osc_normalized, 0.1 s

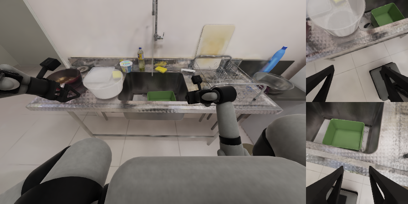R 518 -166 110, 69 15 -71, 21 -98 0, 49. L 408 419 240, 60 -23 -76, -35 -94 0, 89. Base. Camera 67 57 533, 70 0 -72, 0 -100 0

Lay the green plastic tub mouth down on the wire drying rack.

[0.000, 0.000, 0.000, 0.000, 0.000, 0.000, -0.11, 0.000, 0.000, 0.000, 0.000, 0.000, 0.000, -0.98, 0.032, 0.008, 0.000]
